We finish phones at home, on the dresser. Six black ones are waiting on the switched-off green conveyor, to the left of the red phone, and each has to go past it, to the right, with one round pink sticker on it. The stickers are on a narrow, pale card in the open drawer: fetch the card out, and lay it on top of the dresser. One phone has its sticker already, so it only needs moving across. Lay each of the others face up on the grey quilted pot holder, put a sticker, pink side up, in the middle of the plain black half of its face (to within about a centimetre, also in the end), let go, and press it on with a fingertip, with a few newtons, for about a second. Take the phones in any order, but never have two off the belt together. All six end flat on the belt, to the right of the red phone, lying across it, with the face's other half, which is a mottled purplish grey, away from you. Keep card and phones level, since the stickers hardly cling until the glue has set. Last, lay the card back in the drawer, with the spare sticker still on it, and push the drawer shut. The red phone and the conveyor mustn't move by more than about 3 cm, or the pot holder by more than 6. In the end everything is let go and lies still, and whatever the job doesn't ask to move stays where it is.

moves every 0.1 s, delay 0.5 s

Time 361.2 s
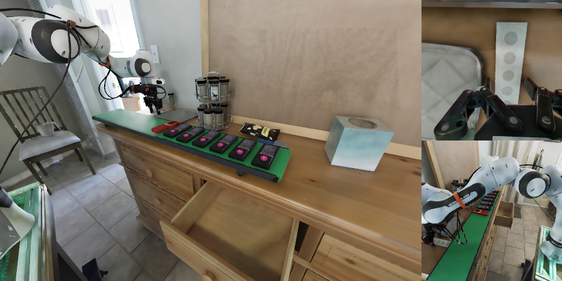C528 R407585502500600500416500554062e375490389

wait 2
R500499501
R500499501
R500499501500501500483
R500499501500501500483
R500499501500500500486
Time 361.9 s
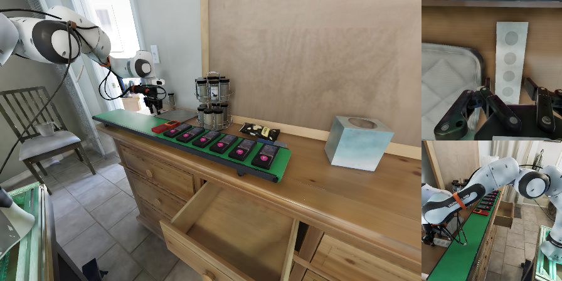C528 R407586502500600500416500554062e375490389

R500499501500500500495
hold
hold
hold
hold
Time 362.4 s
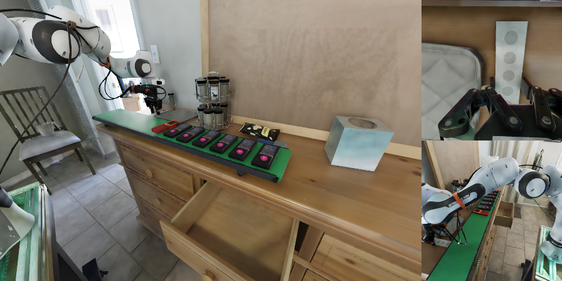C528 R407585502500600500416500554044e375490389

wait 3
R499501499499500500460
R499501499499500500460
R499501499499500500460
hold
hold
R499501498
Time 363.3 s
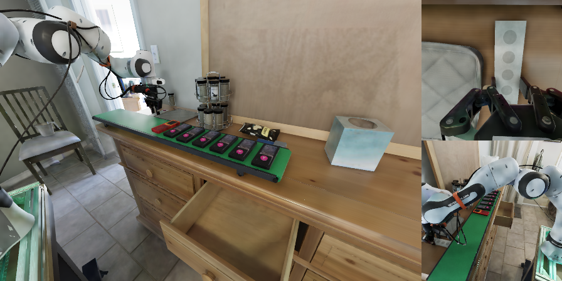C528 R407585502500600500416500554044e375490389

R499501498
hold
hold
R501495500
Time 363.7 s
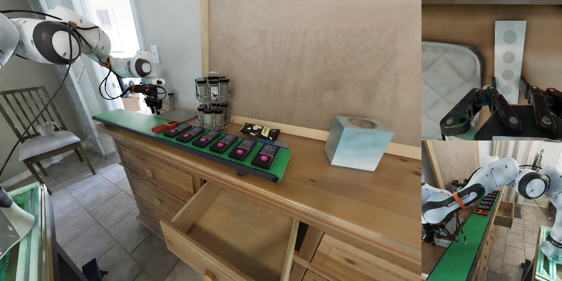C528 R407585503500600500416500554044e375491389

R503489502
R504477504
R505467507
R505456507
R504450506
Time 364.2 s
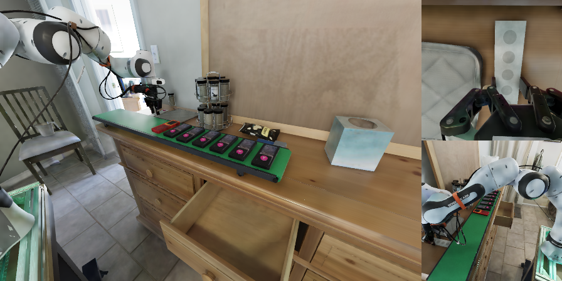C528 R407585502500600500416500554044e375491389

R504449497502502500490
R505450488502504500490
R506459474501508500490
R508469461501511501490
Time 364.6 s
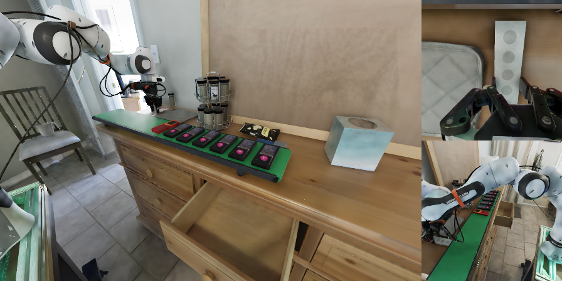C528 R407581502500600498416501555044e375491389

R508480449501513501490
R508487443501514501490
R507490440502515501490
R506491439502516501490
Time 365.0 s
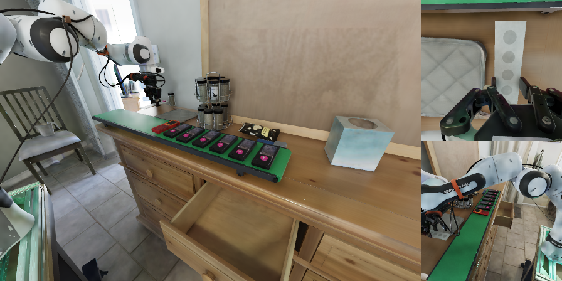C528 R409568503501600499418501557044e375488388

R505491439503516501490
R505491439504516501490
R504491439504516501490
R504491439504516501490
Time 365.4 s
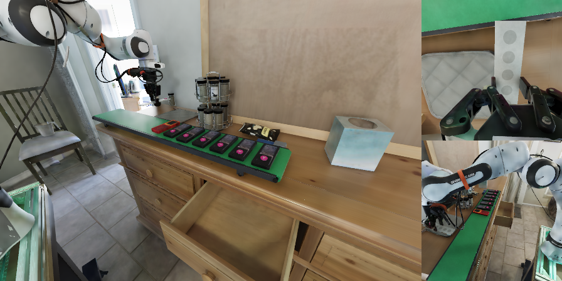C528 R413564493501600497425502566044e375478381

R504491440504516500490
R505491441505516500490
R504491442505516500490
R504491442505517500490
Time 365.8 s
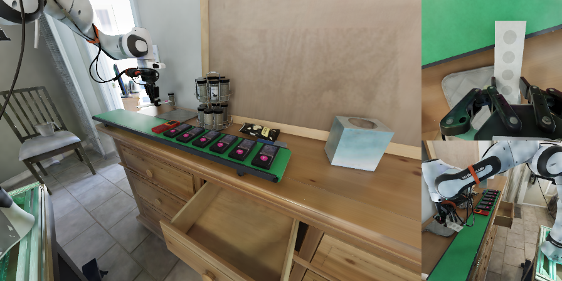C528 R417563477500600496437503578044e373466371

R505492443505516500490
R506492444505516500490
R507492445505515500490
R509493446506515500490
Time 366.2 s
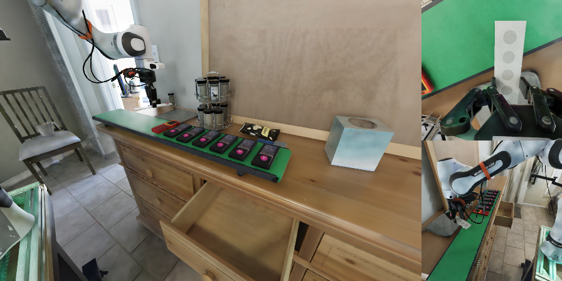C528 R420562463500600496450504586044e371459362

R510493448506514500490
R511494449506514500490
R512494450506513500490
R513495451506512500490
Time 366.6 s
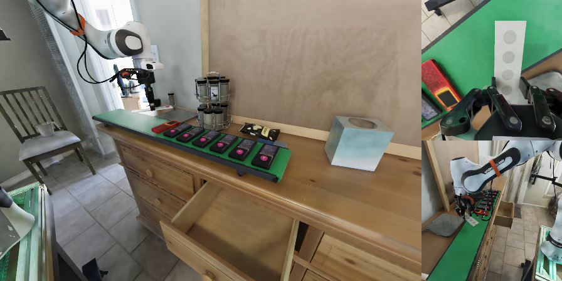C528 R423562450500600495461505592044e369454354

R515495452506511499490
R516496453506511499490
R517496455506510499490
R518497456505510499490
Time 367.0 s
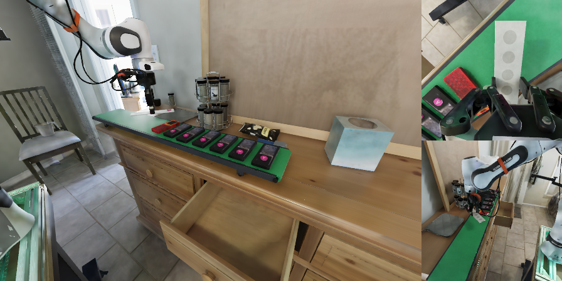C528 R428561436500600495474505596044e366450346

R519497457505509499490
R521497457505508499490
R522498457506507499490
R522498457506506498490
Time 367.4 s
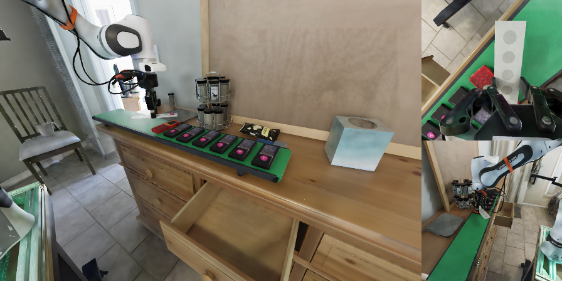C528 R435562421499600495485505599044e365448340

R522498457506505498490
R522497457505505498490
R522497457505505498490
R522497458505505498490
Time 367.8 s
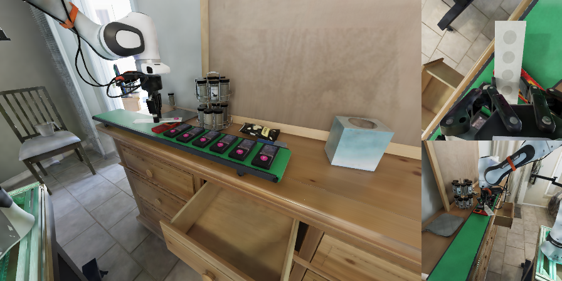C528 R443562409499600495495505600044e365447336

R523498458505505498490
R523498458505505498490
R523498458505504498490
R523499459505504498490
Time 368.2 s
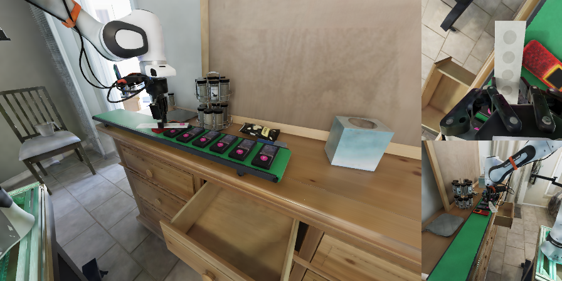C528 R451563397498600496502504600044e366446333

R523499459505505497490
R524500460505505497490
R525501461504505498490
R526502461504505498490
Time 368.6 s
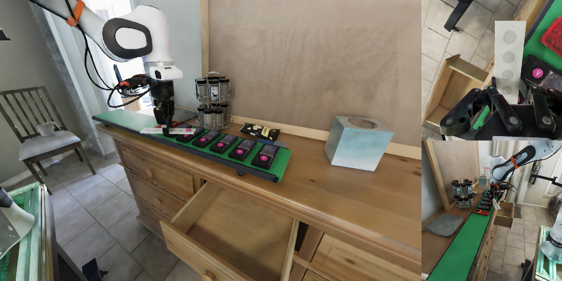C528 R459563385498600496509504599044e367446331

R528502462504505498490
R530502463504505497490
R532501463504505497490
R532501463505505498490
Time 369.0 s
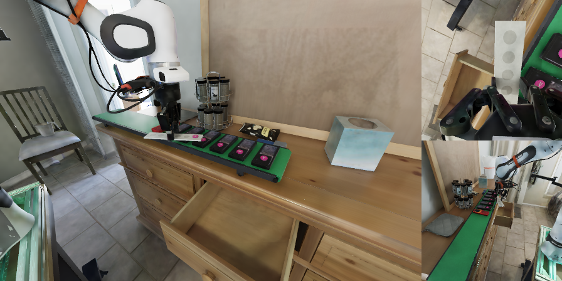C528 R466563373498600496516504599044e368446329

R532501463505505498490
R533501463504505498490
R533501463504505498490
R533501463504505498490
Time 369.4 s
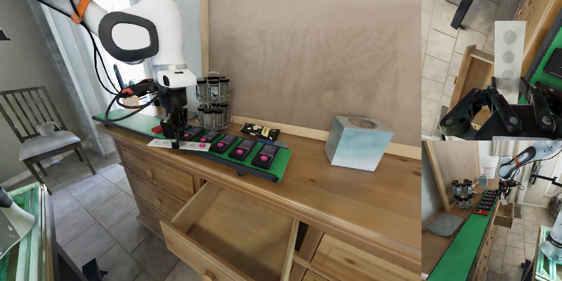C528 R472564362498600496521504598044e370447328

R532501464504505498490
R529500466503505498490
R524499472503504498490
R520499478503503498490
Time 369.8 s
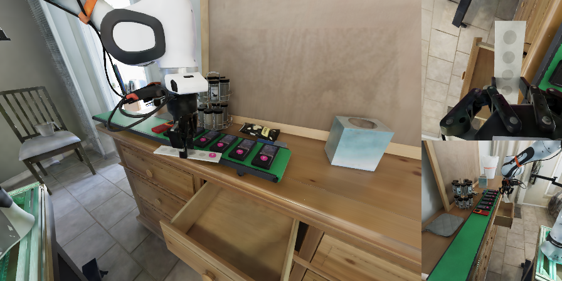C528 R481565349498600497529504596044e375449329

R517498482504502499490
R515498484504501499490
R513497485504501499490
R511497487503501499490
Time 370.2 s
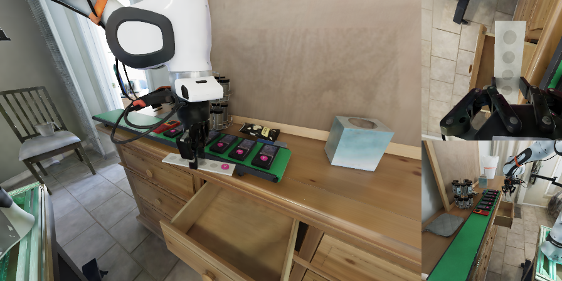C528 R488566339499600497535503594044e380450329

R508496490503500499490
R507496491504500499490
R507496490504500499490
R508496489504501499490
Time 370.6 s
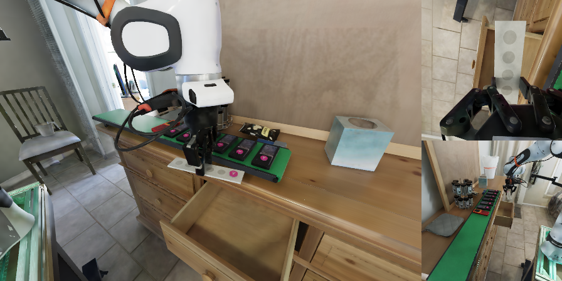C528 R492567335499600497537503593044e383452330

R507496489503500499490
R506496492503500499490
R504496495504499499490
R503496496504499499490
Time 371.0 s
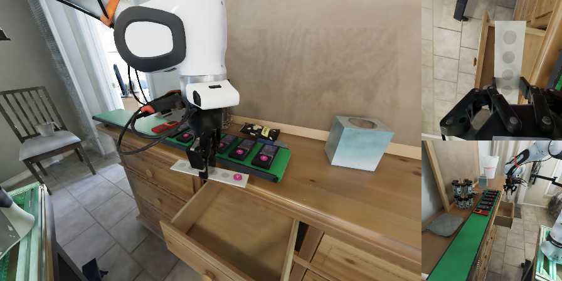C528 R494567333499600497538503592044e384453330

R502496496504499499490
R502496496504499499490
R502496496
R501497497
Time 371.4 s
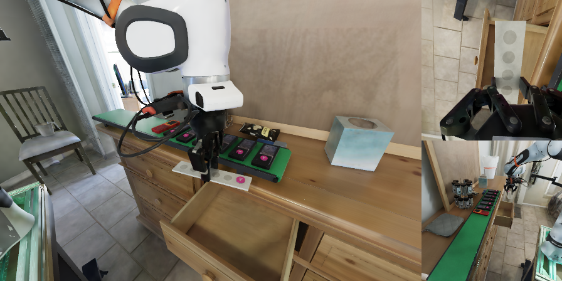C528 R495567331499600497539503592044e385453330

R500498499
R499498501
R499499502
R499499502
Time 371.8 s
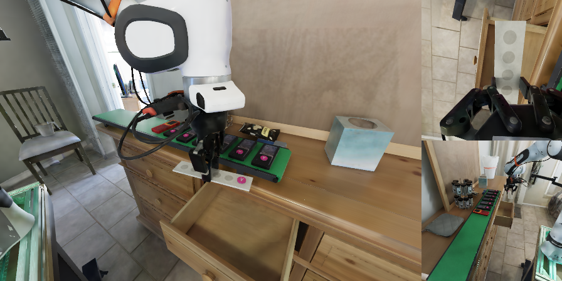C528 R496567330499600499539501592044e386453330

R499499502
R499499502
R499499502
R499499502
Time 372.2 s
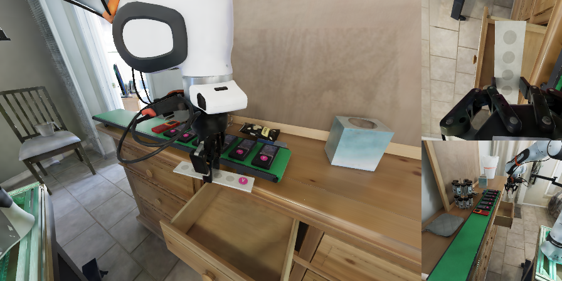C528 R496566330500600500539500592044e386453329

R499499502
R498499502
R498500502
R498500501
R498503500e500500499
R497509498498501501490e503501498
R496517495497501502490e507503494
R496526491496501502490e512505490
R497534487495502502490e516508485
R499539486495502502490e520510481
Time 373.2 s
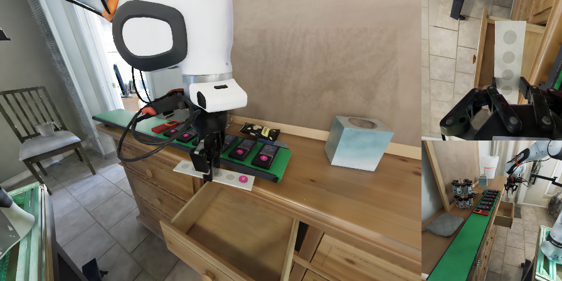C528 R496566330500600500538500592044e386453329

R502541488496502500490e521511477
R505539492e521512474
R507534496499502498490e518511471
R509527499501502496490e515510470
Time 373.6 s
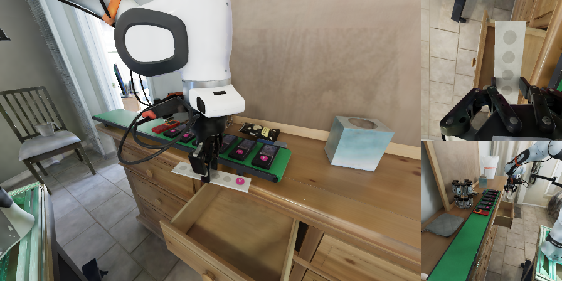C528 R494570331497600500537501593044e387454327

R510520501502502495490e511509471
R510514501502502495490e507507475
R508510500501502496490e505506481
R507508500501502497490e504504488
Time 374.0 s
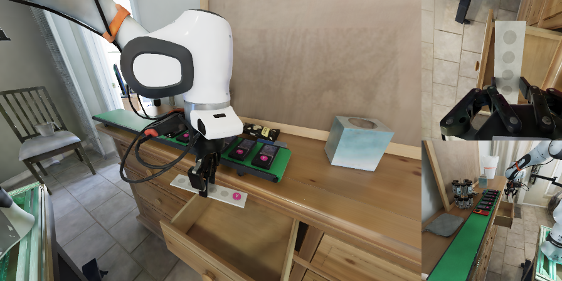C528 R493580329495600497537504593044e391456321

R506507499500502497490
R505507498500502497490
R505508497
R504508497
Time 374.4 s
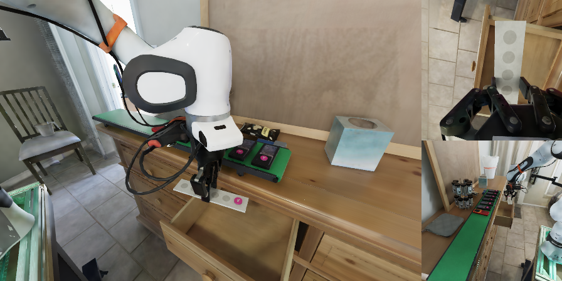C528 R495583330497600500537501593044e393457315

R503507497
R502505498
R502502499
hold
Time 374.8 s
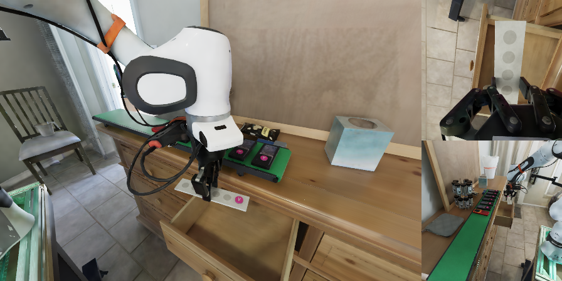C528 R495583331499600501538500593044e394458313

hold
hold
R501507501
R501516501
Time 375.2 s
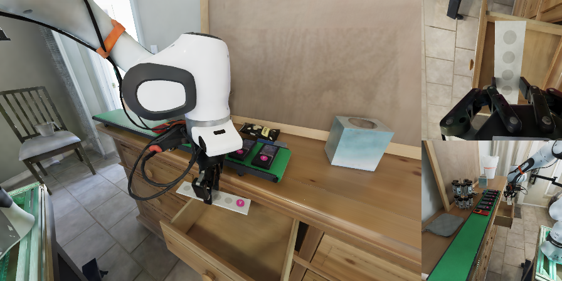C528 R496585330500600501539499592044e394458312

R502530502
R502541503
R502548503
R502551502
R503551501
R503550501
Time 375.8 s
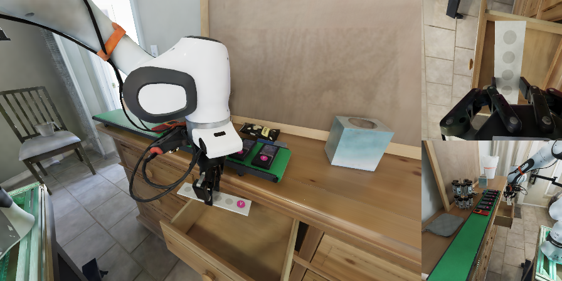C528 R496586330501600500539499592044e396459312

R505547502
R508546502
R511541504
R514538505
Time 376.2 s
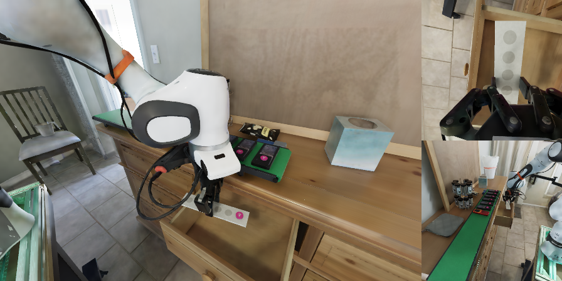C528 R496599331501600501539498592044e402464310

R514535506
R514534505
R512535502
R510535499
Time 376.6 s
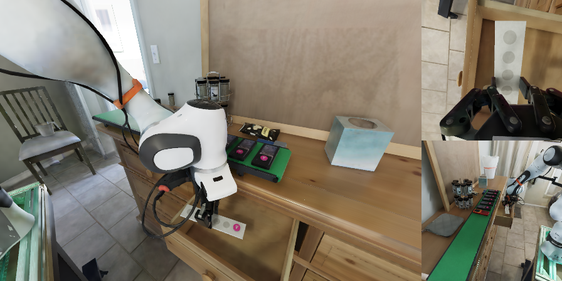C528 R495614333500600502539498592044e409472309

R508536496497499500490
R507535495497499500490
R507526495497500500490
R507524495497500500490
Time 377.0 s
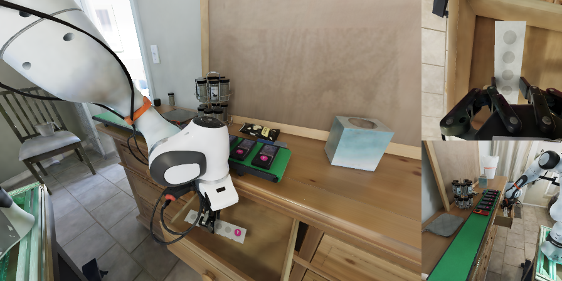C528 R497624336500600503539497592044e414478310

R507522495497500500490
R507519495497499500490
R506519494497499500490
R505517494497499500490
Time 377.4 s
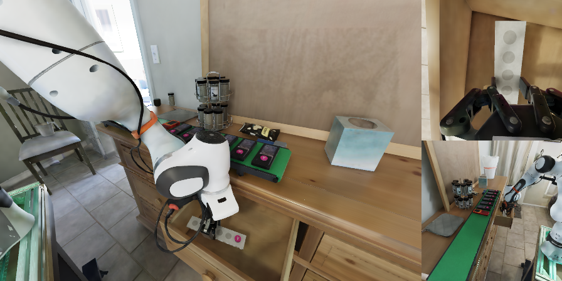C528 R497632336500600503539497592044e418484310

R505516494497499500490
R505513494496499500490
R505512494496499500490
R505513494496500500490
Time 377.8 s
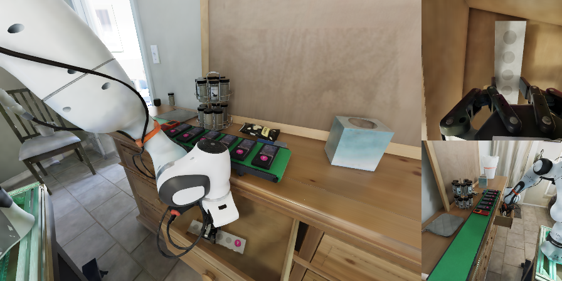C528 R497637336500600503539497592044e420488311

R505513494497500500490
R505512494497500500490
R504509494497499500490
R504507494497499500490
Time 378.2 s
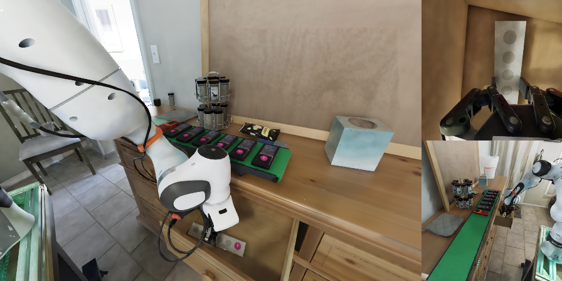C528 R497640336500600503539497592044e422490311

R504505494497499500490
R504504494497499500490
R504504494497499500490
R503504495497499500490
